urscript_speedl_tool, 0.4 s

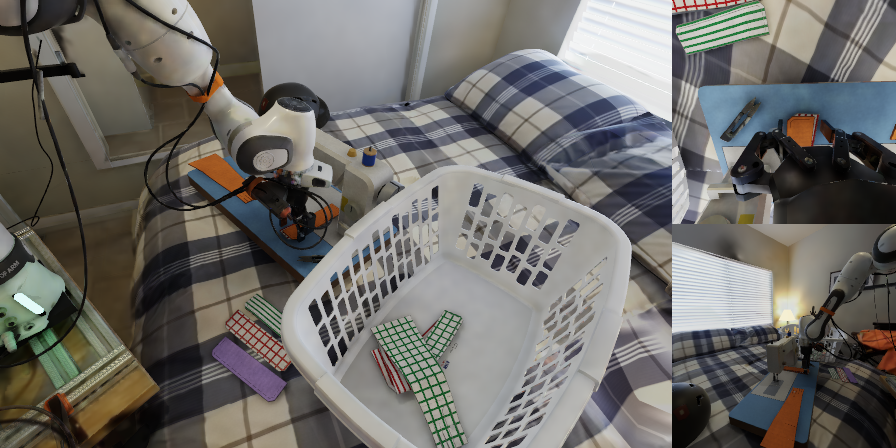R -101 656 642, -8 100 -3, -70 -4 71, 66. Camera 732, 1 70 71, 100 -2 0

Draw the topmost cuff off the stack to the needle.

speedl(in_tool([0.001, 0.000, -0.001, -0.01, -0.01, 0.00]), a=5)
rq_move(147)
